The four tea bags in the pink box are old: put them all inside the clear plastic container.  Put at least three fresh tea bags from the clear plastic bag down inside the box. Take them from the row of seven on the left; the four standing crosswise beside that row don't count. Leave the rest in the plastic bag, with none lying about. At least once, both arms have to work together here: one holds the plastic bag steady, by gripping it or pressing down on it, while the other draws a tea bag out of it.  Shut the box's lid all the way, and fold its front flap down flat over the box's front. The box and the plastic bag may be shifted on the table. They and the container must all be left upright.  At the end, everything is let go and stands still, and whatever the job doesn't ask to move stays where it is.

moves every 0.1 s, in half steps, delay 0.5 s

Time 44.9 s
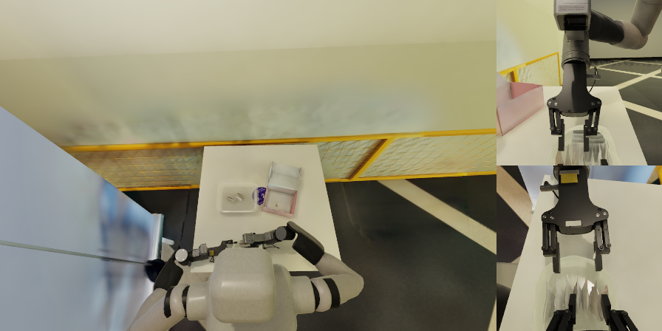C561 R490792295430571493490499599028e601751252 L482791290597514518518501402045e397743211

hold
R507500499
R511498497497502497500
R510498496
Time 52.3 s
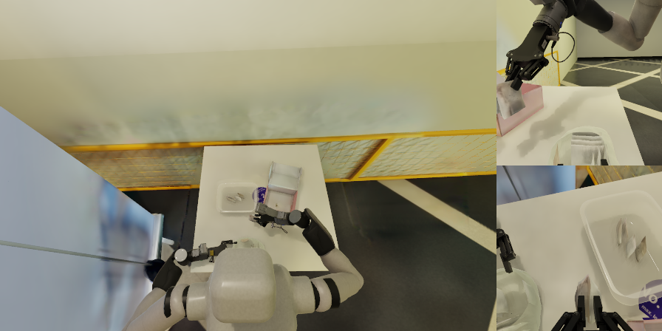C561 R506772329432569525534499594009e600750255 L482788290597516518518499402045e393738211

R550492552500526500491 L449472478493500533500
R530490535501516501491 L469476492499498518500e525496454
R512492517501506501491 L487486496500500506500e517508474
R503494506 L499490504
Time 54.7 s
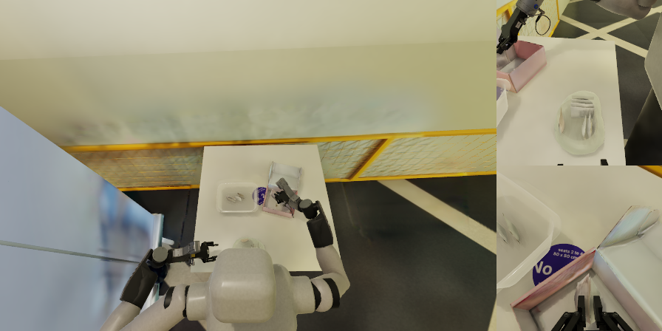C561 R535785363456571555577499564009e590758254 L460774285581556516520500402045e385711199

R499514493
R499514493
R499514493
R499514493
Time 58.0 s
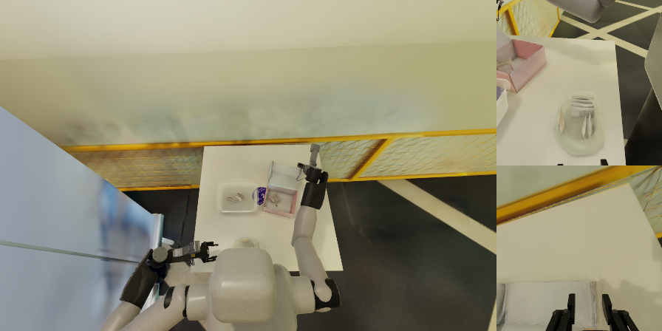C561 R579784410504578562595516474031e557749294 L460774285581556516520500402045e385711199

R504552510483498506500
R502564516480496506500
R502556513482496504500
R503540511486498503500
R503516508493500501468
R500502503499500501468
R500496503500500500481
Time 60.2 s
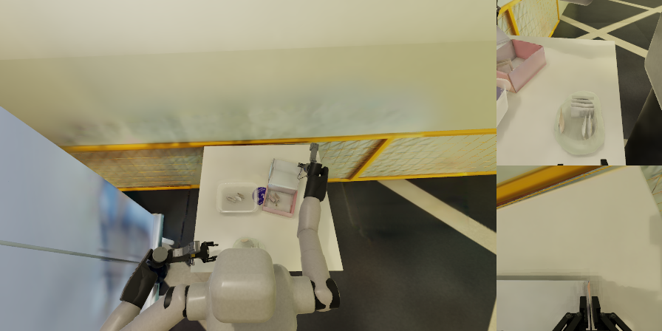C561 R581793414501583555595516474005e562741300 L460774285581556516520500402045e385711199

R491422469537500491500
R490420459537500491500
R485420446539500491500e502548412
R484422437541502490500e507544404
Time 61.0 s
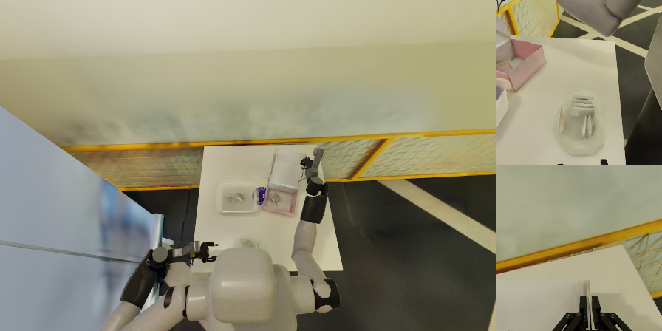C561 R580761409509545589597516482005e557760277 L460774285581556516520500402045e385711199

R472472389532500493500e521502361
R470482387531498491500
R470504384525498491500
R470514384524500493500e520464365
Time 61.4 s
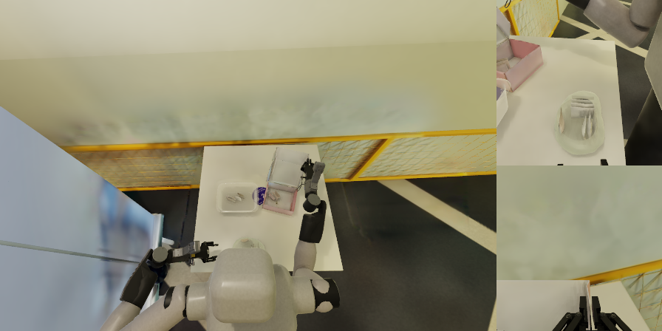C561 R577744395512514598598513486005e558767257 L460774285581556516520500402045e385711199

R472528394511498497500e533454381
R472536406
R476538413
R478546420497498500500e523444419
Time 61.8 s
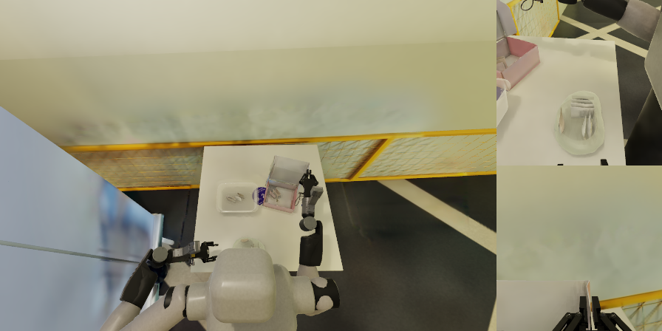C561 R572735373512487598599510489005e560767231 L460774285581556516520500402045e385711199

R479562421493498499500e535438425
R475570420490496493500
R476580421486496492500
R481590425480498492500
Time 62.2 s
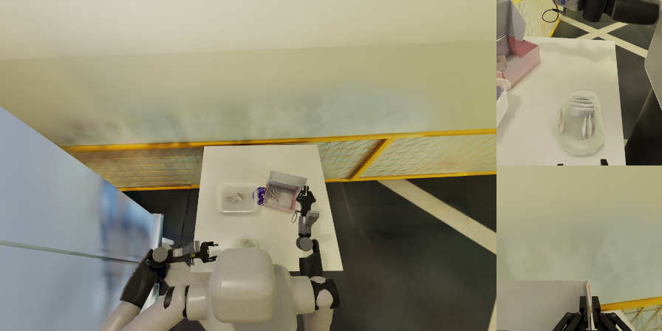C561 R566738353510478597599508491005e563759208 L460774285581556516520500402045e385711199

R485592435479500493500e514452460
R488590446482502493500e517466477
R487584459483500492500
R491582466484502493500
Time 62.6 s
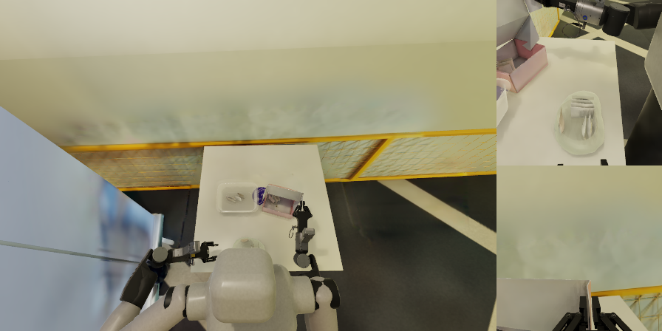C561 R562748337508480598600505493005e566748194 L460774285581556516520500402045e385711199

R495570476487504496500
R497566480489504497500e504504504
R498536490493502499500e511502506
R497512497
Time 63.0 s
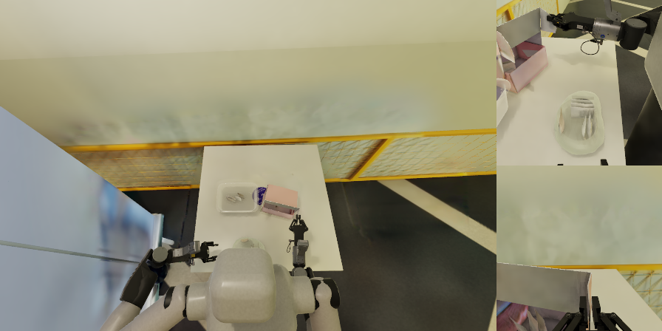C561 R558765326507491599600498493005e568740187 L460774285581556516520500402045e385711199

hold
hold
hold
R501498499500502500539
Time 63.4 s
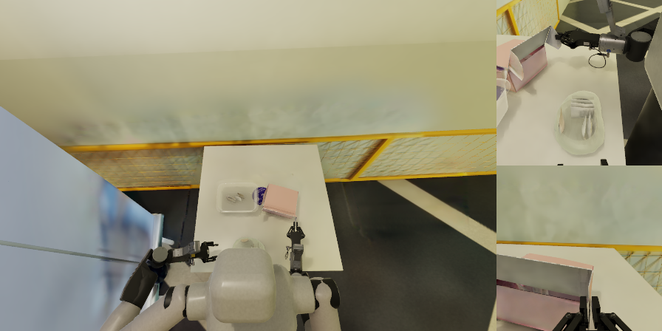C561 R557778321509499600599494491004e567740187 L460774285581556516520500402045e385711199

R500498497500502500539
R497486497500500500527
R497476497500500500508e517486494
R493454499e518480490
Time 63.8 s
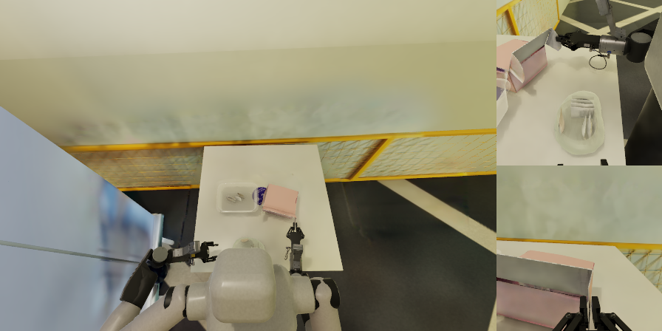C561 R557779321508500600599494492004e568740187 L460774285581556516520500402045e385711199

R486438500
R475444514496500504500
R468462527492500506500
R458480537489500509500
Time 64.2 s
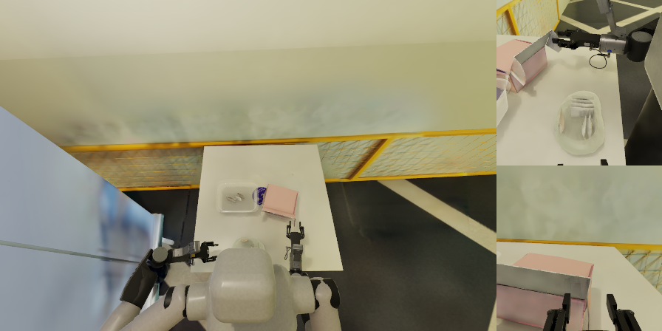C561 R557777321509500600599494491042e568739186 L460774285581556516520500402045e385711199

R455490543487500510500
R462510522490498507500e505528524
R470528502492496506500e519512515
R473566479482492502500
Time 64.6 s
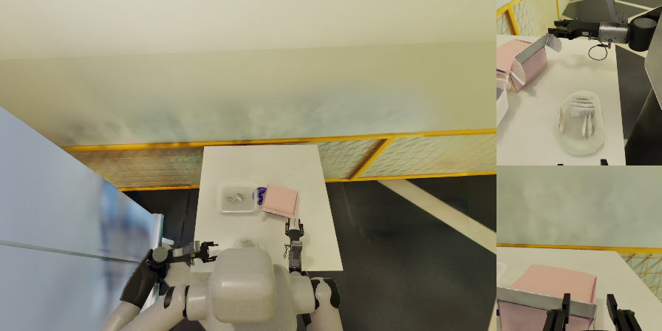C561 R553768323508503600600495492042e569737185 L460774285581556516520500402045e385711199

R478584468477492500500
R487598473472498500500
R493600485467504502500
R497582511469508503500
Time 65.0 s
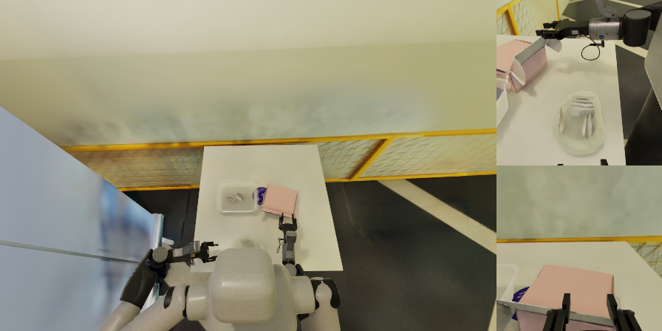C561 R545769328507512599600500493042e567742188 L460774285581556516520500402045e385711199

R500568531473510502500e482552544
R505544547482512502500e488556555
R503530551487510502500
R506516548493508501500
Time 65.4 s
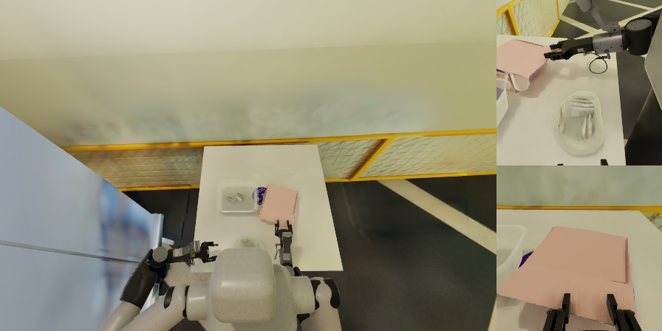C561 R542786323504530595600500496042e568742189 L460774285581556516520500402045e385711199

R510508544497508500500e501534545
R512504537500506500500e513526541
R506500531
R504500516
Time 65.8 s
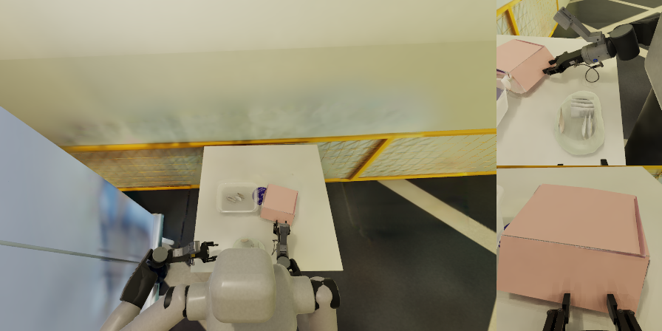C561 R542799327509547588599500490042e565750195 L460774285581556516520500402045e385711199

R504500507
hold
hold
hold
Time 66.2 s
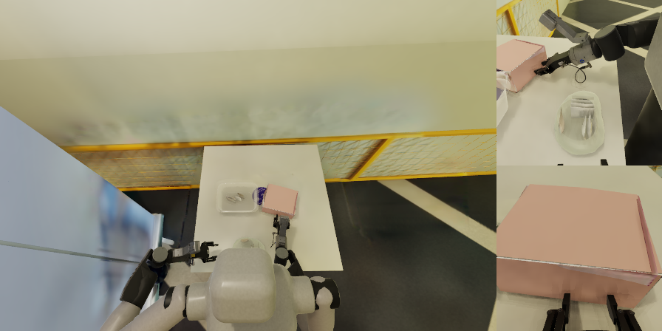C561 R543802336513550586599501485042e563757204 L460774285581556516520500402045e385711199

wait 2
R498496490
R497490480
R491478461503498497500
R485468446506496497500e536464460
R485478452e535468467
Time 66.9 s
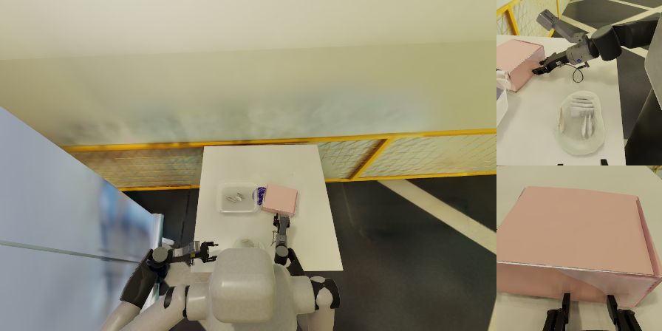C561 R544802337513550586599501485042e564757205 L460774285581556516520500402045e385711199

R488486466501496501500
R494492483
R497498492
R497498497
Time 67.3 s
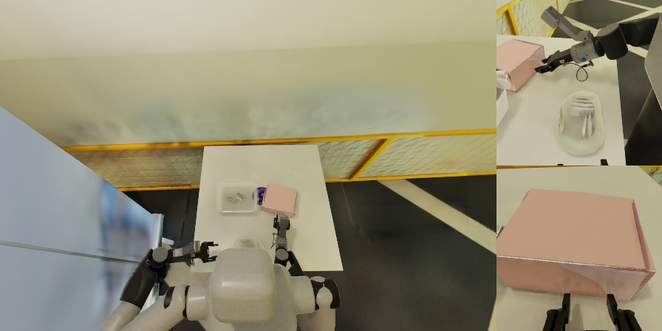C561 R543799334513548587599500485042e564755202 L460774285581556516520500402045e385711199

R497498497
R500498497
hold
hold
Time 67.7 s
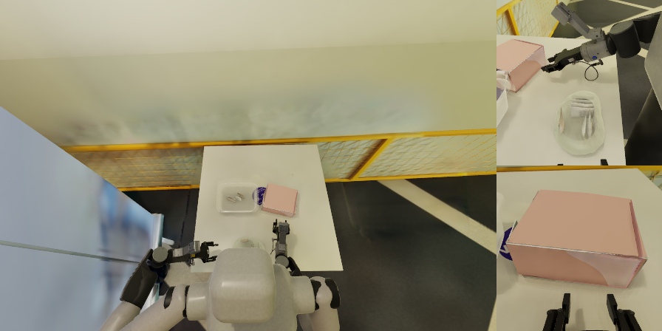C561 R541796327511547588599500487042e569751198 L460774285581556516520500402045e385711199

hold
hold
hold
hold
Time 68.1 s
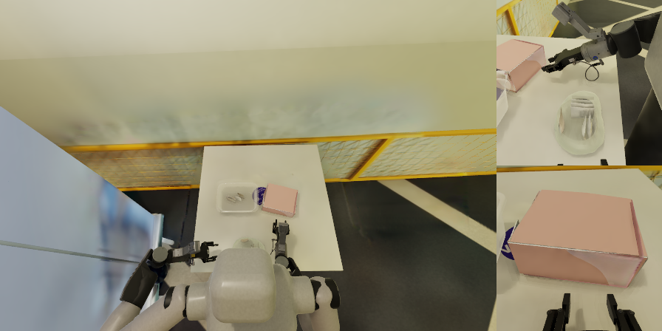C561 R541796327511547588599500487042e569751198 L460774285581556516520500402045e385711199

hold
hold
hold
hold
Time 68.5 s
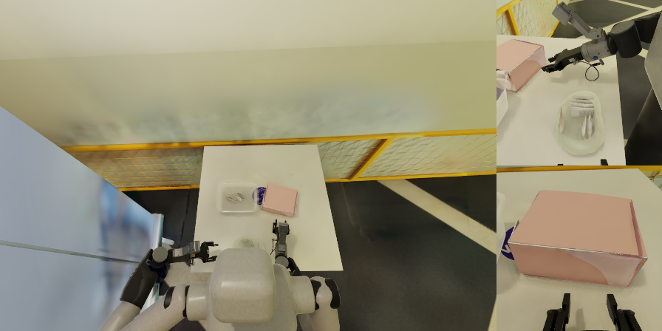C561 R541796327511547588599500487042e569750198 L460774285581556516520500402045e385711199

hold
hold
hold
hold
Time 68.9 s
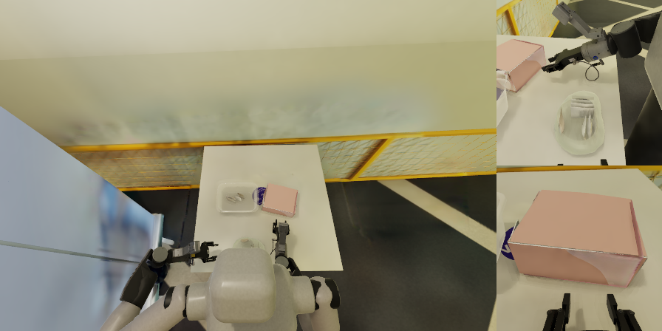C561 R541796327511547588599500487042e569750197 L460774285581556516520500402045e385711199

done
